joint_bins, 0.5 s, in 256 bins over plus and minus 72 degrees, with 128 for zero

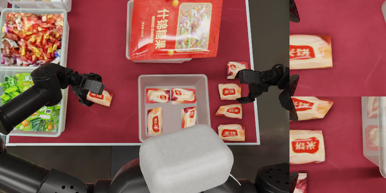R joints -36 -76 59 -103 -10 16 59, 368 -350 74, 0 31 -95, 100 0 0, 89. L joints -74 70 -107 -100 9 5 -52, 355 288 41, -9 -30 -95, -94 34 -1, 90. Camera 151 67 1124, 17 0 -99, 0 -100 0

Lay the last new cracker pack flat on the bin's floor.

128 128 128 128 128 128 128 248 132 123 127 134 129 129 134 206
